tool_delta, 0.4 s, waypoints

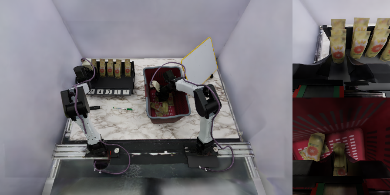R 101 927 532, -58 81 6, 14 2 99, 31. L -386 850 694, 2 37 93, 100 1 -2, 52. Camera 957, 0 87 50, 100 0 0

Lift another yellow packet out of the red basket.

R501499494501500500495 L502506495498500500501
